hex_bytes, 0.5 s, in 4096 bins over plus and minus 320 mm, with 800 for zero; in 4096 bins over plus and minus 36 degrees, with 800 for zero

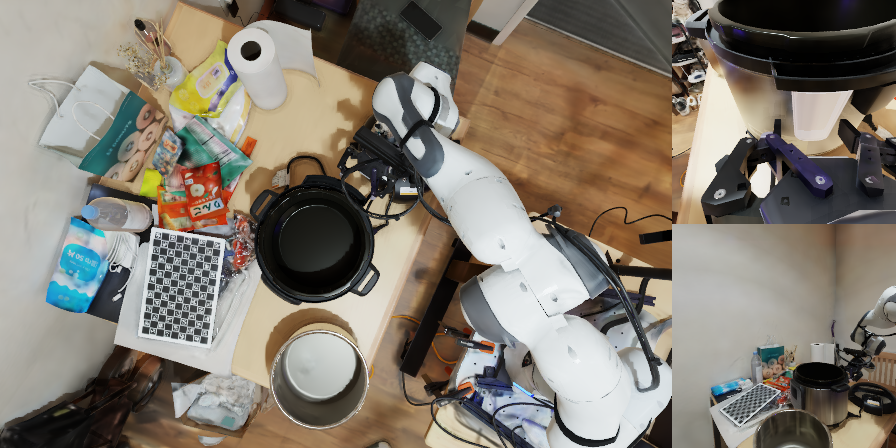R 44 1089 111, -49 50 -71, -81 4 59, 70. Camera 1238, 0 100 4, 100 0 0

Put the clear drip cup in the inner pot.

7FE8008007FA7FC7FCB1E
